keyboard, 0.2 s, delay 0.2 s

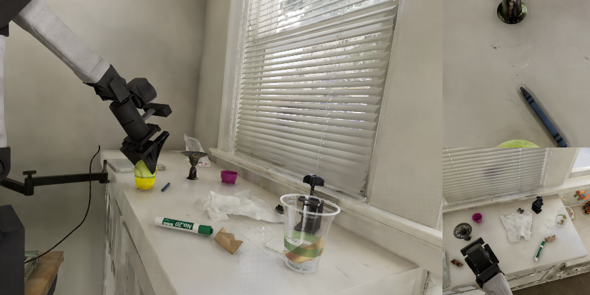R -200 187 777, 39 77 49, 79 0 -62, 61. Camera 248, 1 14 99, 99 -10 0

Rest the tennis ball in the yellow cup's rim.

> x3
